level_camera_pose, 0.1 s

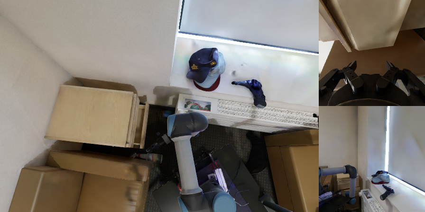R -88 1516 -2, -83 7 -55, 13 99 -8, 85. Camera 1226, 0 97 24, 100 0 0
R478879249417507445513599492085

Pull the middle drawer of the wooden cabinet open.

R478878252416512447518598493085
